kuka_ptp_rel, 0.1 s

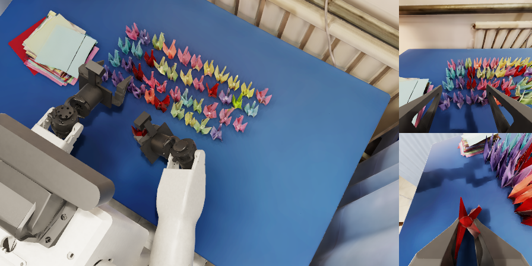R joints 12 -4 23 105 33 -27 71, 344 113 31, -1 79 -61, 98 -12 -17, 22. L joints -31 4 2 -125 4 26 0, 444 248 132, 93 1 -37, 0 -100 -1, 89. Camera 161 -203 1233, 22 14 -96, 52 -85 0

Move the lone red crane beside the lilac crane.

R: PTP_REL {A1 0.23, A2 -0.54, A3 -0.11, A4 1.77, A5 -0.04, A6 -1.14, A7 0.86}
R: GRIP(21.1)
